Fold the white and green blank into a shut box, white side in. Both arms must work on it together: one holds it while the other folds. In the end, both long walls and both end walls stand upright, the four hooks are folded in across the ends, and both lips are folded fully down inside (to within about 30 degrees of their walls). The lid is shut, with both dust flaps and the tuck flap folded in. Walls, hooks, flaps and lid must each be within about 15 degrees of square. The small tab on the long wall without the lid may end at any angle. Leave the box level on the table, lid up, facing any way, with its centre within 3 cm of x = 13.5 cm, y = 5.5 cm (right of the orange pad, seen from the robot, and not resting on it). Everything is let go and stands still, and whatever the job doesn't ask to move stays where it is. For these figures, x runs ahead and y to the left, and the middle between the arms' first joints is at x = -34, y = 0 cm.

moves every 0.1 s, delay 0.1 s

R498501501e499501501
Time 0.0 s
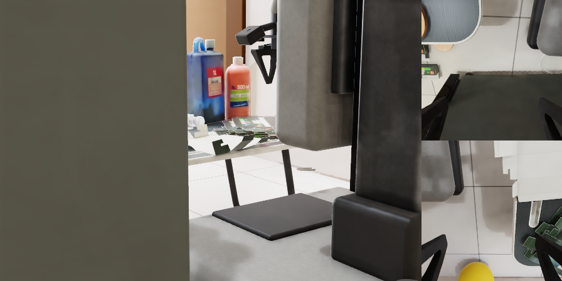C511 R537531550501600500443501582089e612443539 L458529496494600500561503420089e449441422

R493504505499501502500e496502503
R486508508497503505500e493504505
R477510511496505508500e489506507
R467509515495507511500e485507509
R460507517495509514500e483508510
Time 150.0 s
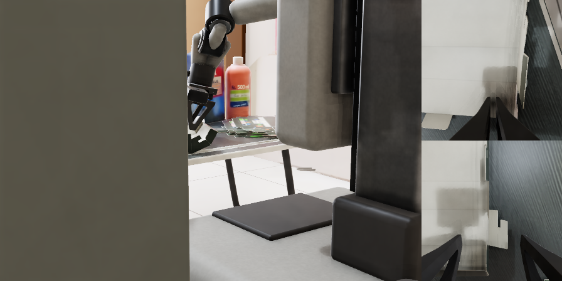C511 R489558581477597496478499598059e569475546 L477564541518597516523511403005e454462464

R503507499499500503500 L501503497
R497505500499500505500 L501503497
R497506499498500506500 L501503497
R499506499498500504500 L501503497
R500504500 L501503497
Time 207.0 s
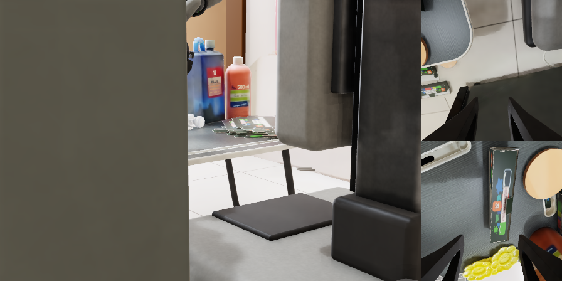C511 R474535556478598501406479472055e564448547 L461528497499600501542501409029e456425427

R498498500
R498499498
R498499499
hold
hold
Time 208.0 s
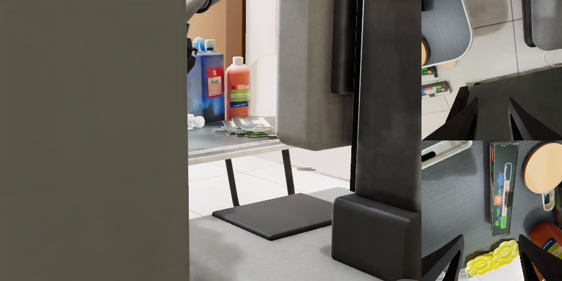C511 R474534557477597501406478473055e566447547 L461528497499600501542501409029e456425427

hold
hold
hold
hold
hold
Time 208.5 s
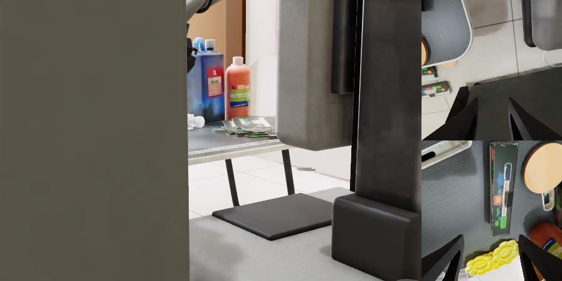C511 R474534557477597501406478473055e566447547 L461528497499600501542501409029e456425427

hold
hold
hold
hold
hold
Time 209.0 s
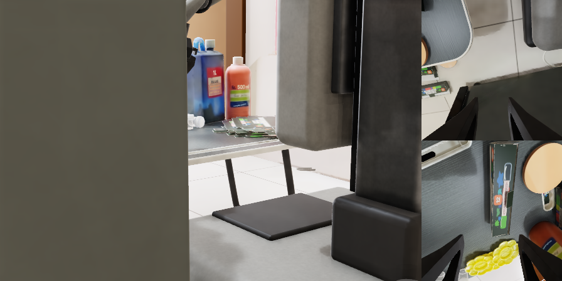C511 R474534557477597501406478473055e566447547 L461528497499600501542501409029e456425427

done
